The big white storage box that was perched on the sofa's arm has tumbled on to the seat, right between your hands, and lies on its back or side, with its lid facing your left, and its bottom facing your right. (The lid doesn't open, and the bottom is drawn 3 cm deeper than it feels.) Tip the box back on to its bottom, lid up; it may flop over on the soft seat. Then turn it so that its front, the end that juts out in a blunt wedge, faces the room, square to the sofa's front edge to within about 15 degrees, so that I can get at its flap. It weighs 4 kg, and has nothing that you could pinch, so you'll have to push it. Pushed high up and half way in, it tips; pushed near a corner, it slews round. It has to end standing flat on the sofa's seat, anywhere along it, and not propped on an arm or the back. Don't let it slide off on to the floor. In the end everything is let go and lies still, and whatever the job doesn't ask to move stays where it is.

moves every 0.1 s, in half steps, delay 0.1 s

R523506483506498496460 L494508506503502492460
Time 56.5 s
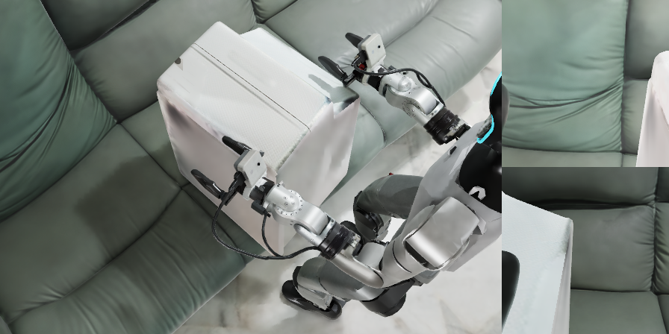C567 R544765436431509572572503569078e611763371 L479749365420497560560509580078e553754310

R547510463510494489460 L486516510505506485460
R556506454515492488460 L481520512505506480460
R554494453522492486460 L477526511507506475460
R554496449522492484468 L476530515508508471467
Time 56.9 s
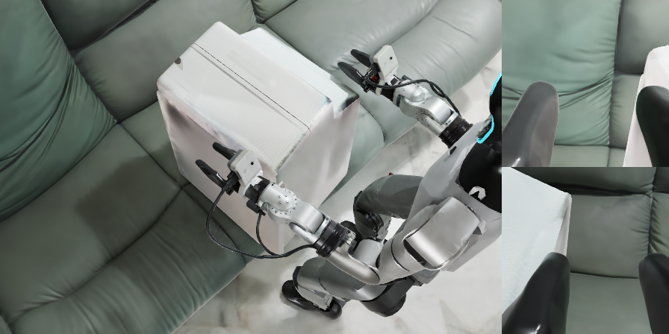C567 R552769430430511570570496571023e619764366 L477751367422502563563502578025e551753312

R545494456520492486486 L479528512507506475485
R542494453520492486500 L478532514508508471500
R541496449520492484500 L480536516512508466500
R539500442519490481500 L477538517514508460500
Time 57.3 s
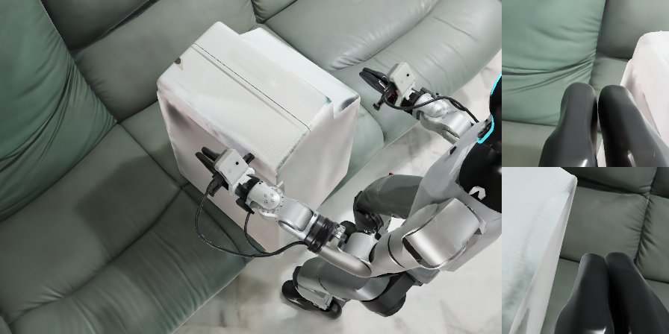C567 R561770421427511568566483573000e629761359 L474756370426511567566488575000e547751315

R533496442519490483500 L481540517514508458500
R526496443518490485500 L486538516514508458500
R522498442515490486500 L490536516516508459500
R519498445513490488500 L495532515516506459500
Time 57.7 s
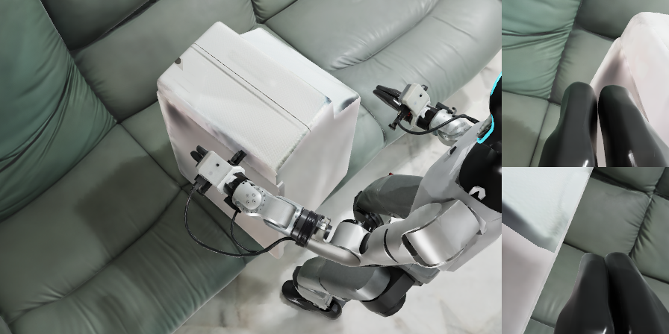C567 R566771411424513564559470575000e638757353 L472763373434522572564467569000e542747318

R517498446510490489500 L495528513518506462500
R512498466509494493500 L499518510512504472500
R509500469508494496500 L499514508510502476500
R508502471506494496500 L502508511512502477500
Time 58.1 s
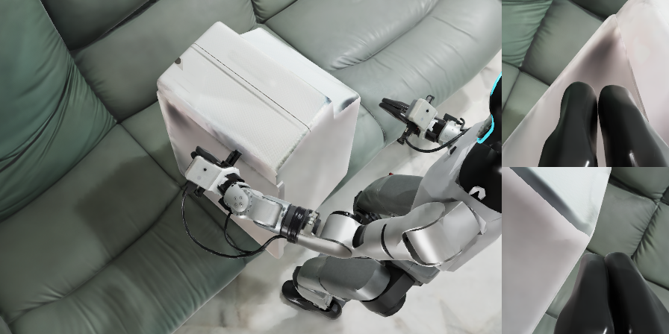C567 R568770403422512561554463576000e642753349 L471768375441529576557449564000e538743321

R511508468503494492500 L502504511512504477500
R510508478503496492500 L501502509510502484500
R508504482504496495500 L502500507508502488500
R506504483503496497500 L503498510508502488500
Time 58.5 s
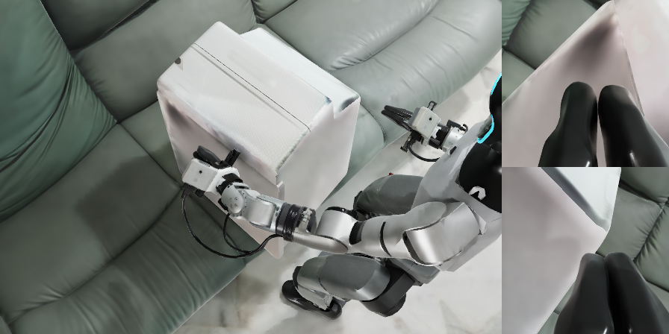C567 R569771399420513559551461577000e644751348 L472770377445531578552439561000e536741322

R507508479501496496500 L504494512509502486500
R509510480500496494500 L504496512509502486500
R509510480500496494500 L504496512509502486500
R508508484502498494500 L501496509508502490500
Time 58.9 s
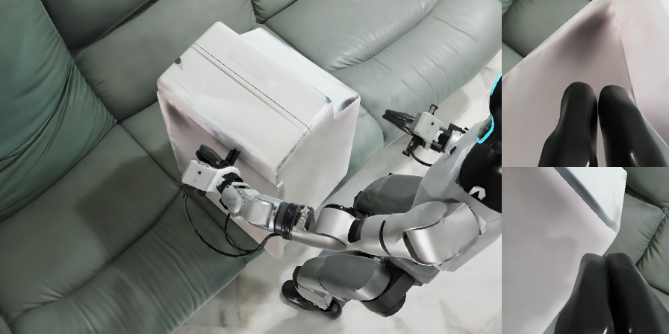C567 R570771396419512557549460577000e645750347 L473771378449532579547433558000e535740323

R506504489 L498494506506502494500
R506506494 L497492503
R508508496 L497488503
R508508496 L496486505
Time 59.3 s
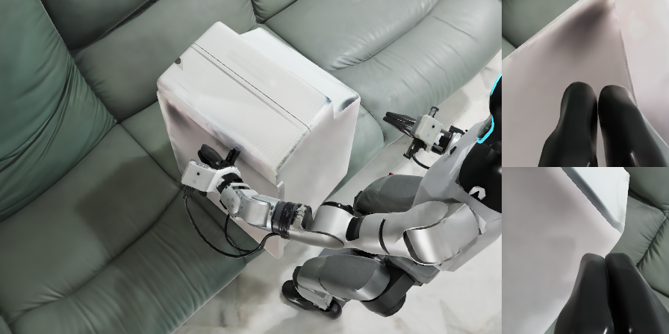C567 R570770395419512557548459577000e645749346 L474772379451533581544430556000e534738323

R508510496 L496486505
R505506498 L497494501
R503504499 L497496501
hold
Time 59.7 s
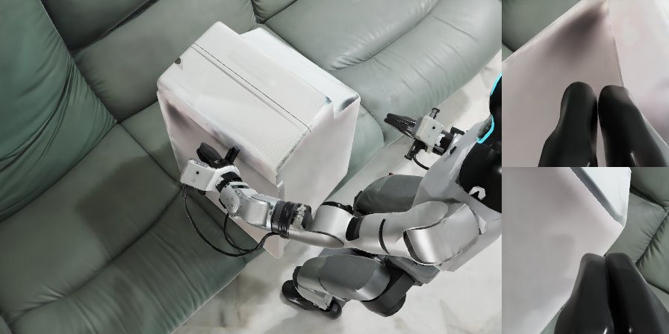C567 R570771394419513557548458577000e646748346 L474770379451532581545430555000e534738323

hold
hold
hold
R499502497 L512498515508502488500
R498502495502498501500 L524496529517506474500
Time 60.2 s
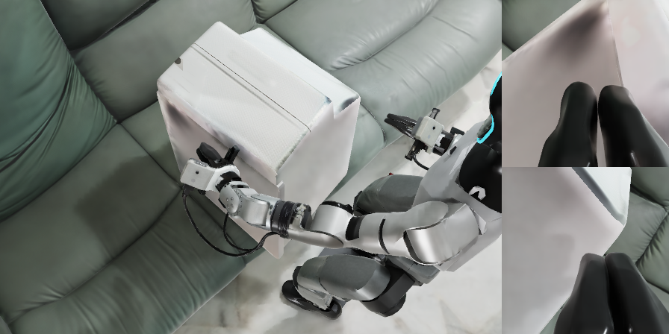C567 R570771394419513557548458577000e646748346 L474770379451532581544429555000e533738324

R495502490504496501500 L536492542525510466500
R495502490504496501500 L543492547526514467500
R493500489503498503500 L547482548529516478500
R495500490503498503500 L550474551531518485500
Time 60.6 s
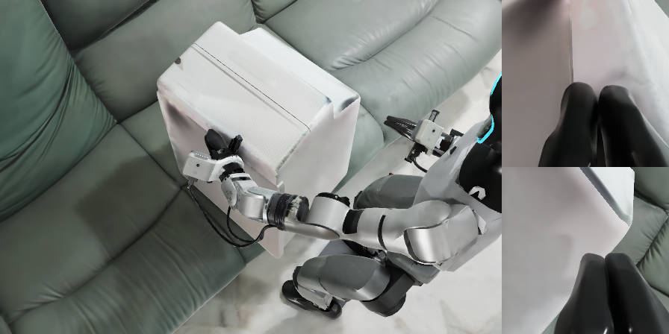C567 R570772393418512556546457577000e646748346 L478767386460527587535416542000e532734326

R495500490503496503500 L563464562532524494500
R495500490503496503500 L576464573528530499500
R496500492 L575468571523532500500
R496500492502498505500 L587480577515536501500
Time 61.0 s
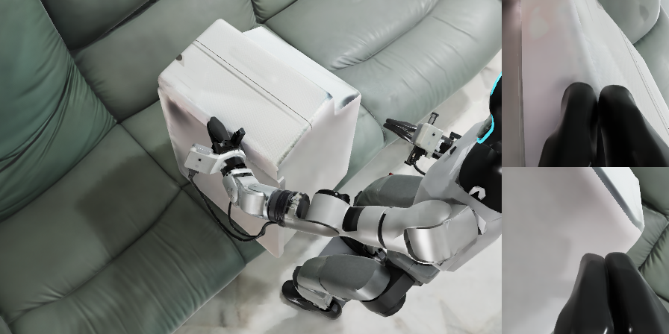C567 R570772392417511555546456577000e646748346 L479760389461513591539412529000e532734327

R500500500500500500500 L500500500500500500500
L500500500500500500500
L493490502502496505500
L489492494
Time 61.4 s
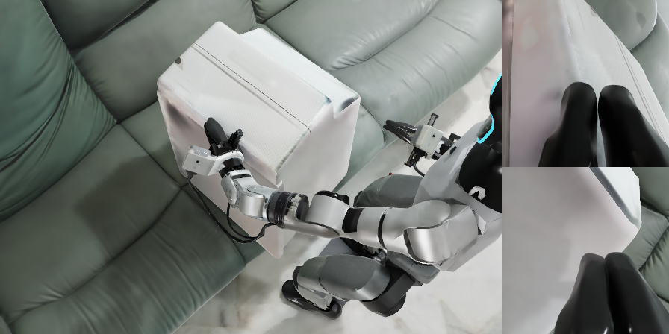C567 R570773391417510555546455577000e646748346 L478759388460512591538412529000e531734327

hold
L500504500
L500504500
R499500497501500503500 L499528478497496484500
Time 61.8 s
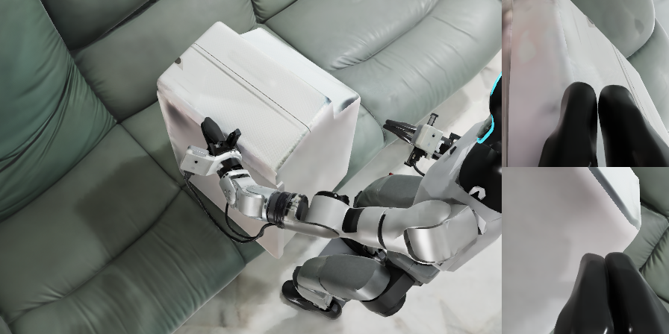C567 R570772391417510555545455577000e646748346 L477758388459511590539413529000e531734326

R498500495 L497548461493492470500
R498500495 L499540466494494475500
R498502495502498501500 L509550475491496476500
R498500495 L520566479490496473500
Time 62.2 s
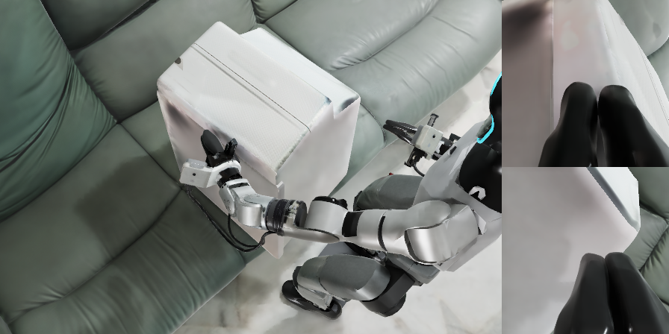C567 R570772391417509555546455577000e646748346 L476764383457519588527410533000e531734324

R497502497 L516556484491496478500
R498500495504498501500 L518542496493498478500
R498502495 L520534505492498474500
R496500492503498503500 L524520515496504480500
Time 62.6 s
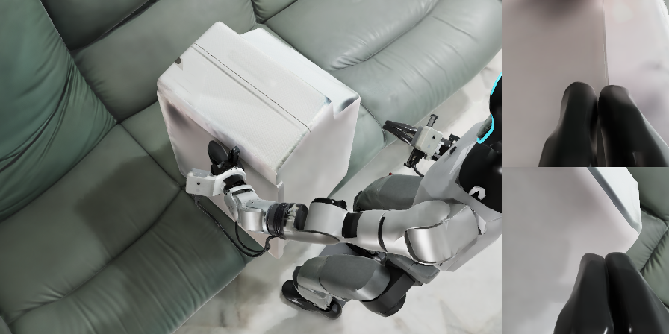C567 R569772391417508555546455577000e646749347 L479772381459529586515409538000e531734324

R496500494 L526506522502508488500
R498500495 L526496524504510495500
R498500495501498503500 L528490529507512498500
R498500495 L534484535508518503500
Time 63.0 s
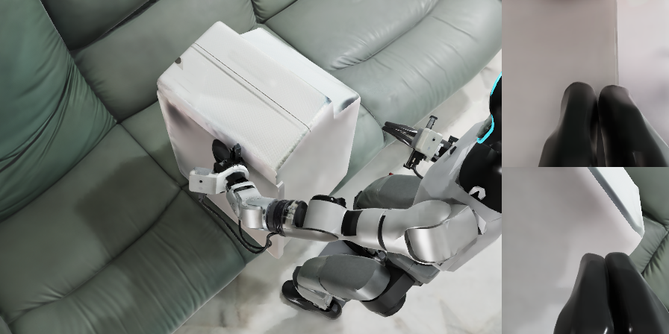C567 R569772390416507554546454576000e646749347 L481773383461531587510408538000e530733325

R498502495501498503500 L539482541510522508500
R499502496 L547484542510526508500
R499502496501498503500 L552486546508528507500
R499500496 L560482553507532509500
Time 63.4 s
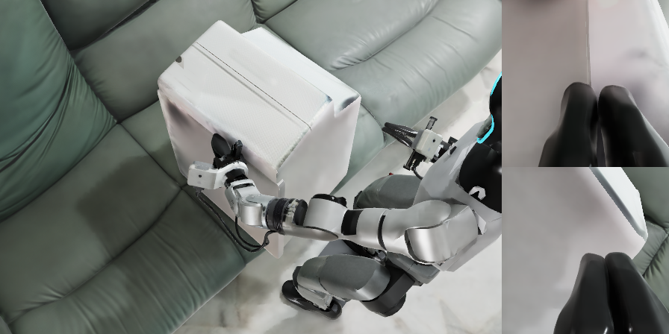C567 R569772389416505554546455576000e645749347 L481769384463525589521409535000e530733325

R500502494501498504500 L568480560507536509500
R499500496 L575478564509538510500
R499500496 L584480569508540507500
R499500496499498504500 L588480575506542508500
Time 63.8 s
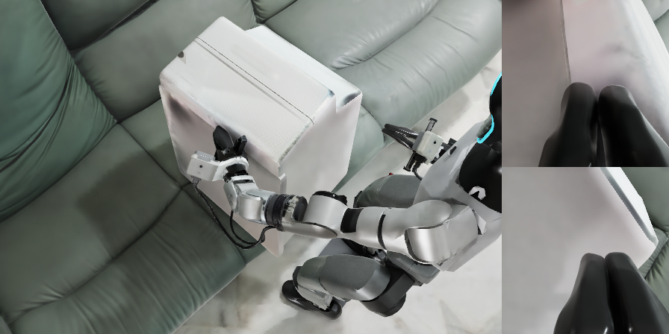C567 R569772389416503553547455576000e645749347 L484765388470520593535411530000e530732327

R499500496 L591480574503544510500
R499502496498498506500 L596484576500546511500
L597486574500544513500
R501502496496498505500 L599490575495542513500
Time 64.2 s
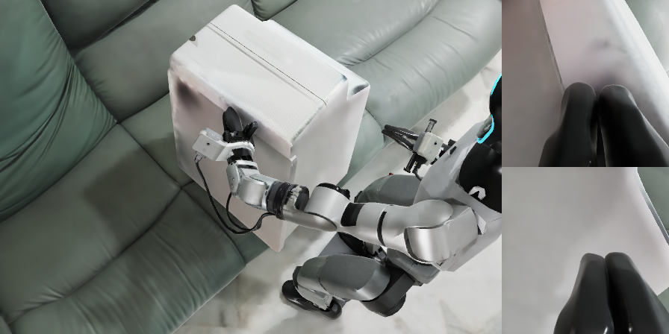C567 R568772388415502552546456577000e645749348 L489759396481516597548416524000e531731330

R503500499496498505500 L600494573493542514500
R503500499495498507500 L603498576490540518500
R503500499495500507500 L605504575486540521500
R503500499496500505500 L587512556488530515500
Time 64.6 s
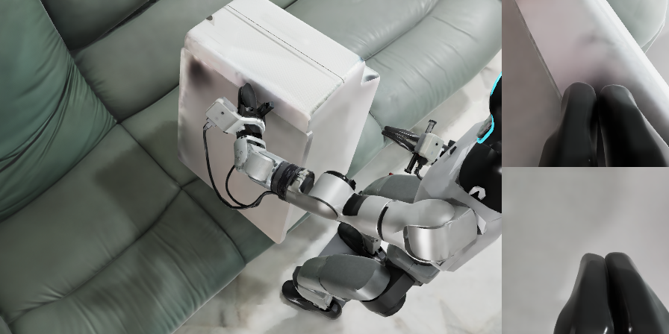C567 R569772387414500551546458578000e646749348 L501753409497516599566426514000e533730335

R501502498494500504500 L582518552485526518500
R501502498494500504500 L576518554485522524500
R502502501494500504500 L565518544485518520500
R503502499494500504500 L566520546485518524500
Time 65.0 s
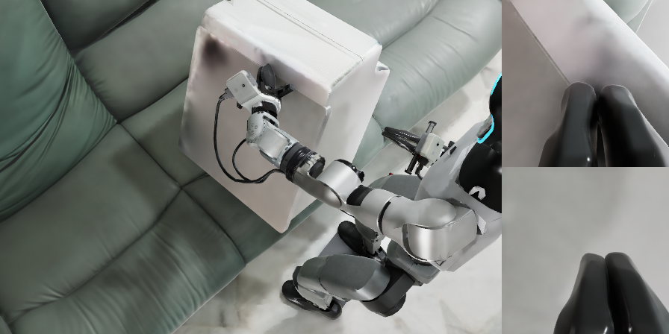C567 R569772387414499550547460579000e646750349 L509752416504519598575435510000e536729340

R503502499494498506500 L571520552484516528500
R501502498494500504500 L551514541488510528500
R501502498494500504500 L551516541488508530500
R501502498494500504500 L553510548489506537500
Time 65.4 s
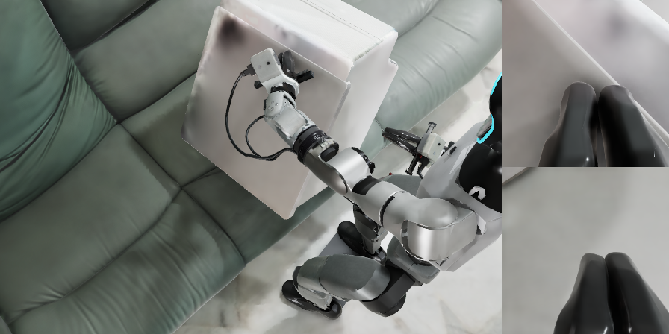C567 R569772386413498550547463580000e646750349 L520754424509527596584447507000e540727345

R503502499494500504500 L541502542493504532500
R501502498494500504500 L543506536494502534500
R501504498494498504500 L550508539497500539500
R501504498494498504500 L548500534499502534500
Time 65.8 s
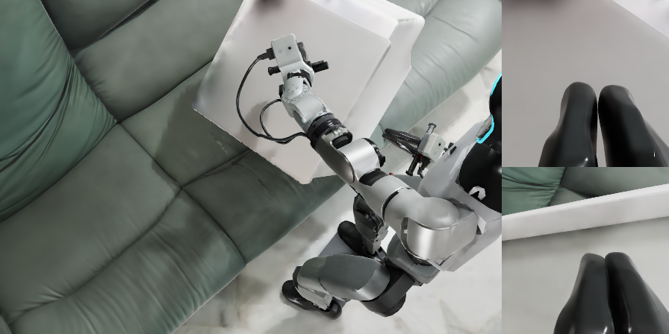C567 R569773386413498549547466581000e646750349 L527755431505532595593463508000e545726349

R501504498494498504500 L518500515500504536500
R501506498492498504500 L494498500503504541500
R499508496492498504500 L476506479503506541500
R499510496492498504500 L456506461506506538500
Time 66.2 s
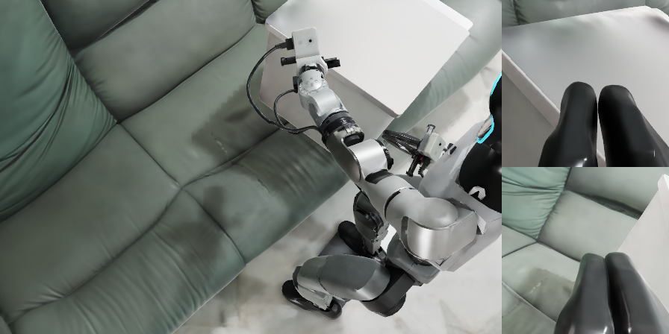C567 R569773386412497548547470583000e645750350 L530756433500532595598483506000e548729349

R497512497492500504500 L448500454505506534500
R497512497493500502500 L458498451507506528500
R499512497493500502500 L462500446507504522500
R497512497 L461500442508502520500
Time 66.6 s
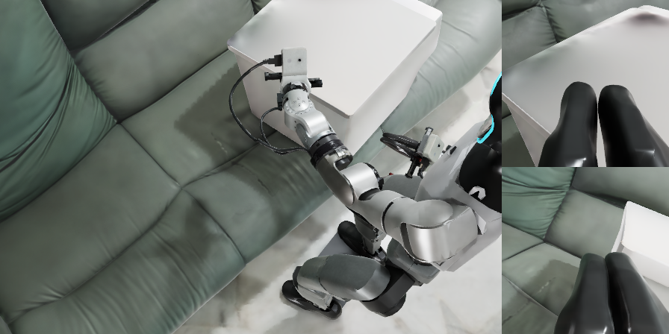C567 R568775385412498547546473585000e645751351 L519759423494529595600501506000e544737340

R498508499 L477496462507502515500
R497510501496500501500 L483496458508500513500
R497512503 L481502445509498512500
R494516504494500500500 L474504429508494513500
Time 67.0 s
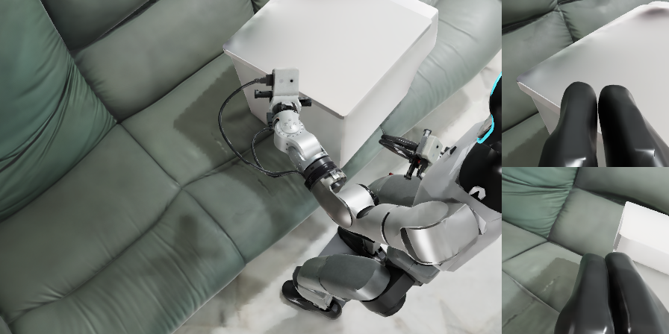C567 R567777385412498547546474585000e644752351 L514760415492526596600506507000e543742333

R496512501 L484496454507498511500
R495514502496502499500 L487494453507496511500
R492518504497502497500 L482498441507492511500
R491522507498502495500 L478500429507488511500
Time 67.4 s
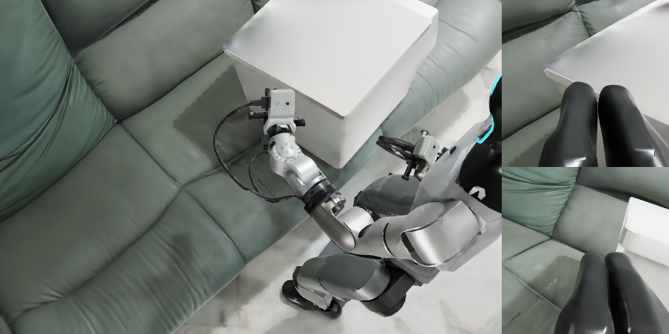C567 R566779385412500547545476586000e643753352 L510761404487522597599512510000e544747324

R494518504 L484492448506492508500
R494516504 L488492456504494508500
R494516506497502497500 L489496458504494506500
R494516506 L491500459504492506500
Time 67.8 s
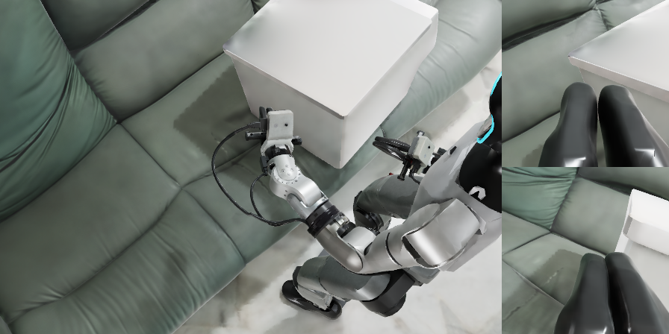C567 R565781386412502547545475586000e641754353 L507761394481519596597516516000e546750316

R496514505 L493498466505494504500
R496512505 L493496470503494503500
R496508505 L494498475
R497506503 L496498480
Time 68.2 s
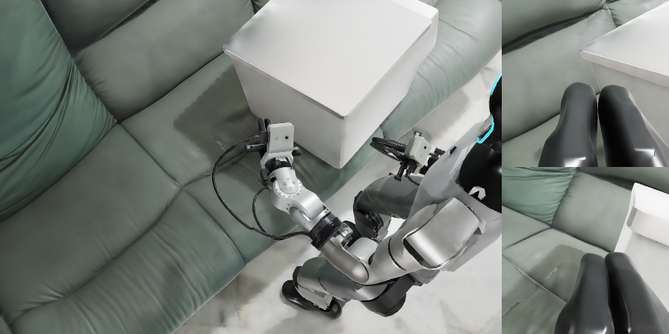C567 R564783386412503547545475586000e640755353 L506761389478517596597518518000e548751311

R499506504498502499500 L495502479502496501500
R499506504 L495502479
R496506505 L495502479501496503500
R497504503 L497500484
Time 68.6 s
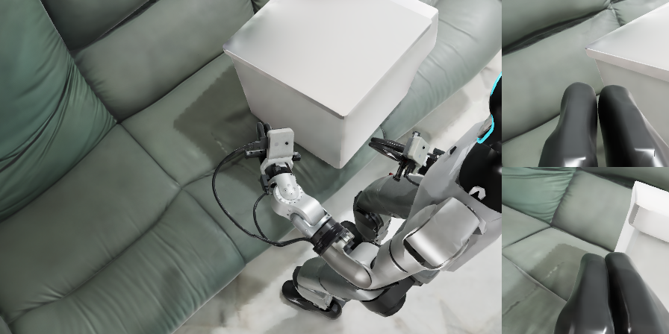C567 R564784387412504547545475586000e639756354 L505761386477517596596519520000e549752309

R499502504 L498502489
L498502493
L498504493
L498504493
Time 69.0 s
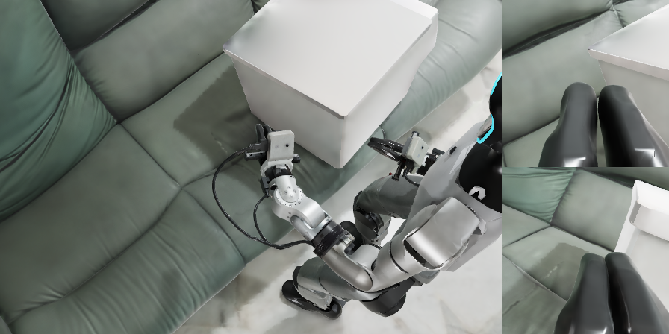C567 R563785387412504547545475586000e639756354 L505760385477516596596520520000e549752309

L498504493
L499502496
hold
hold
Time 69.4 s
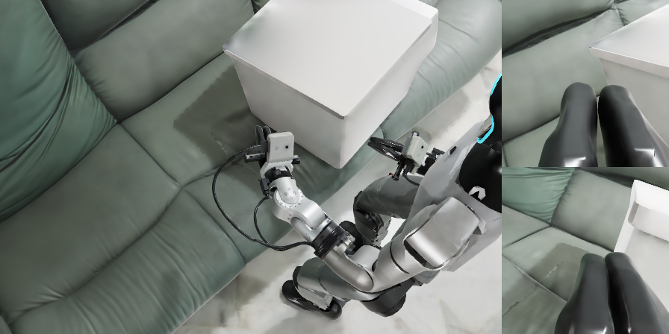C567 R563785387412504548545475586000e639756354 L505761384476516596596520521000e549752308

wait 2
R493516525499502496500 L500502500500500500540
R489530551501504492500 L500502500500500500540
R490536560501504490500 L500502500500500500540
R488538564502506488500 L500502500500500500540
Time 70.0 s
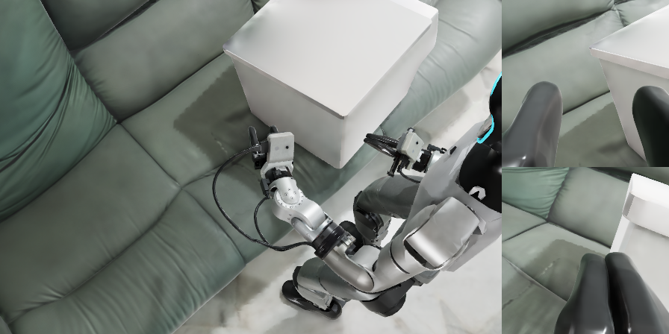C567 R561787392413505548546475585000e636758356 L505761384476516596596519521037e550752308

R485540567503506486500 L500502500500500500535
R487532555502506488500 L500502500500500500520
R486522540498502493500 L500502500500500500506
R481512531
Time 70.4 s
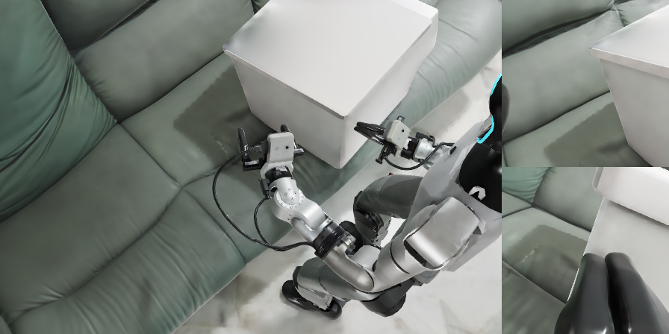C567 R558793402414511550546471584000e631761363 L505761384476516596596520521077e550752308

R471500522499496504500
R466494512497494508500
R463494504495494507500
R453494503496496505500
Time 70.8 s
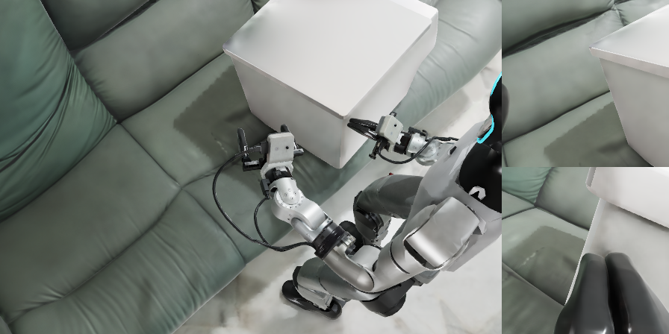C567 R554794404413510548544473586000e627762365 L505761384476516596596520521077e550752308

R447490505497496503500
R448488509
R447488511499496504500
R447488511
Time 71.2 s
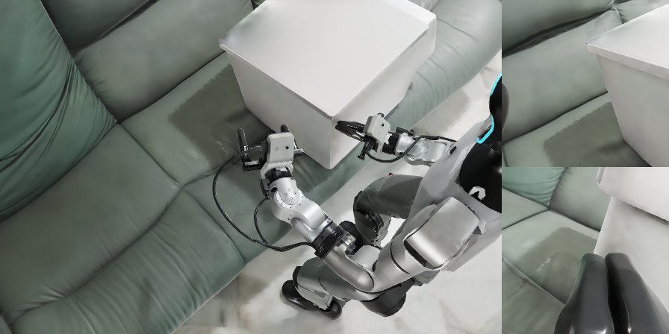C567 R547795403412512545541476588000e622763367 L505761384476516596596520521077e550752308

R449488514499498504500
R450488516497500501500
R450488516496500501500
R449488518496500501500
